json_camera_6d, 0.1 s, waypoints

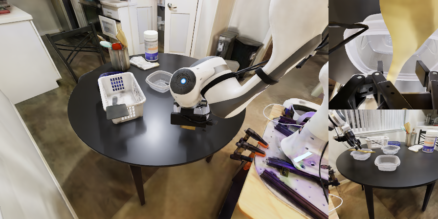R 130 -15 709, 24 17 96, -96 -8 25, 52. Camera 558, 2 -72 -69
{"arm": {"position": [0.130, -0.015, 0.709], "rotation": [-0.124, 0.982, -0.144, -0.964, -0.085, 0.254], "gripper": 0.052}}

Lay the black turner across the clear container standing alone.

{"arm": {"position": [0.071, -0.052, 0.659], "rotation": [-0.041, 0.935, -0.353, -0.997, -0.015, 0.077], "gripper": 0.052}}
